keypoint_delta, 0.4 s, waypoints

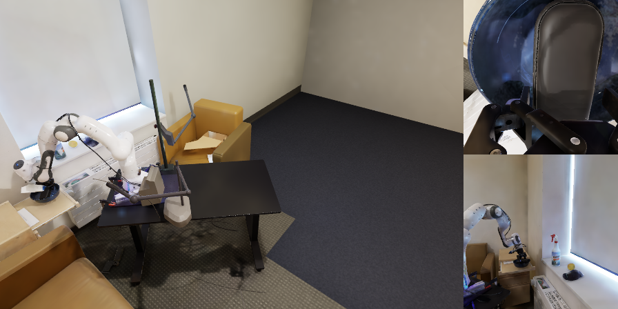R -1352 1357 1513, -4 93 36, -99 0 -12, 90. Camera 1367, 0 57 82, 100 0 0

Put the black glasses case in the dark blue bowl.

R503453482501500500501501501
